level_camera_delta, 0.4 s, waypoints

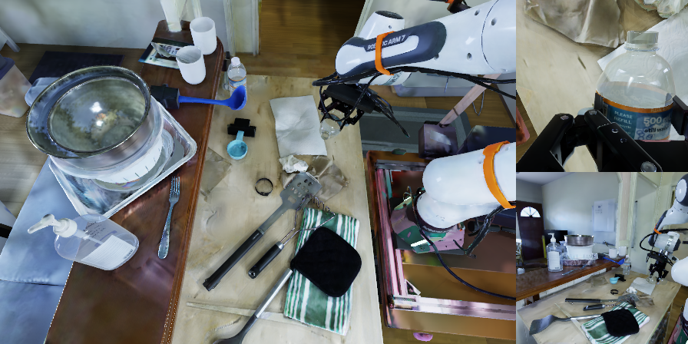R 242 749 554, -19 96 -21, -89 -8 46, 62. Camera 862, 0 89 45, 100 0 0

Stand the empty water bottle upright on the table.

R358455444451505535460
